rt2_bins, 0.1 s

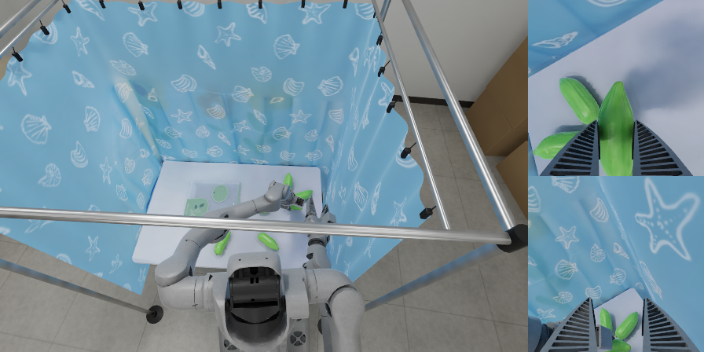R 399 -277 344, 91 -21 -37, -37 -83 -42, 71. L 530 -186 90, 27 -23 -94, -84 42 -34, 48. Camera -143 -28 1417, 55 -1 -84, -6 -100 -2

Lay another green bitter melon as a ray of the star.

0 128 128 128 128 128 128 103 125 121 127 127 127 122 167
